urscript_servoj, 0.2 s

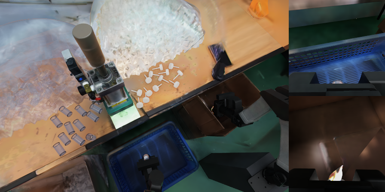R joints -15 143 43 47 2 2, 346 -399 -208, 57 -19 -80, -30 -95 1, 21. L joints -37 135 27 72 -19 -12, 314 127 -130, 81 -20 -54, -25 -97 -1, 25. Camera 336 126 716, 32 -18 -93, -48 -88 0
servoj([-0.2538, 2.4946, 0.7516, 0.8169, 0.0367, 0.0434]) # right
rq_move(182) # right
servoj([-0.6461, 2.3540, 0.4739, 1.2628, -0.3313, -0.2141]) # left
rq_move(168) # left

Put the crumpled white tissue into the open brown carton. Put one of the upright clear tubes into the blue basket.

servoj([-0.2574, 2.4907, 0.7521, 0.8055, 0.0333, 0.0415]) # right
rq_move(120) # right
rq_move(104) # left
